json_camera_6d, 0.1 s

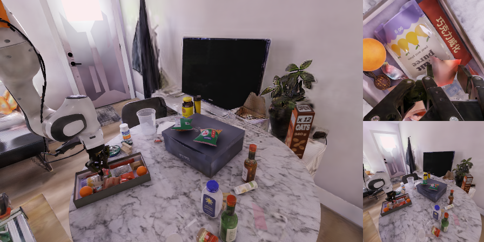R -347 216 787, 6 88 47, 17 -47 86, 39. Camera 588, -6 -88 -47
{"arm": {"position": [-0.347, 0.216, 0.787], "rotation": [-0.983, -0.029, 0.179, 0.171, -0.473, 0.864], "gripper": 0.039}}

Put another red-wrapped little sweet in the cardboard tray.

{"arm": {"position": [-0.345, 0.220, 0.782], "rotation": [-0.982, -0.031, 0.185, 0.177, -0.472, 0.863], "gripper": 0.051}}
